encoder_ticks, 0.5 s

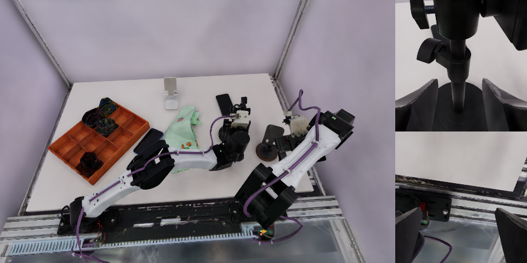R joints -53 60 61 -82 -18 -60, 110 -412 172, 33 7 -94, 16 -99 -1, 86. L joints -72 154 119 30 -63 -4, 344 -259 105, 99 -16 -5, -16 -99 1, 50. Camera -203 -71 835, 57 -4 -82, -7 -100 0
1440,2725,2738,1116,1843,1362,86,1230,3796,3407,2393,1336,2000,50

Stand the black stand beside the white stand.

1440,2725,2738,1116,1843,1362,86,1234,3804,3407,2396,1341,2007,50
